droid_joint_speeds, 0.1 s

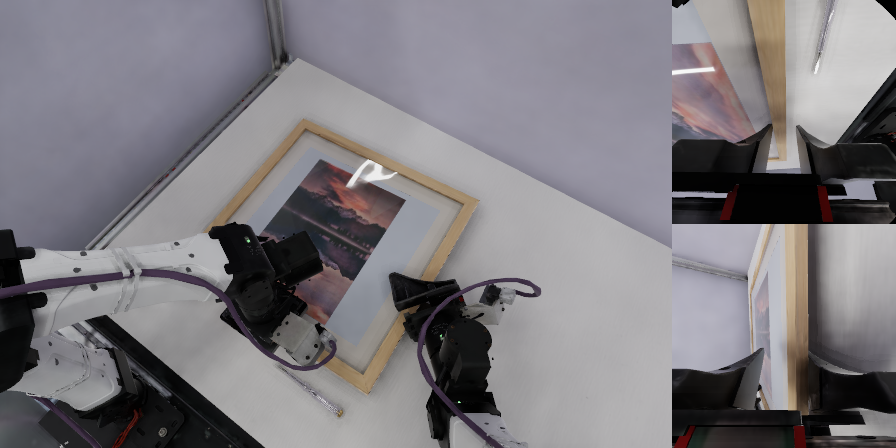R joints 33 120 52 48 -6 67, 401 31 42, 70 62 -35, -2 -48 -88, 60. L joints -27 91 54 -55 5 63, 219 215 38, -6 -8 -100, -100 0 6, 41. Camera 137 -6 756, 37 26 -89, 57 -82 0

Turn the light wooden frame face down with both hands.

[-0.02, -0.04, -0.07, 0.15, -0.09, 0.15, 0.41, 0.03, -0.14, 0.33, -0.43, -0.02, 0.00, 0.52]
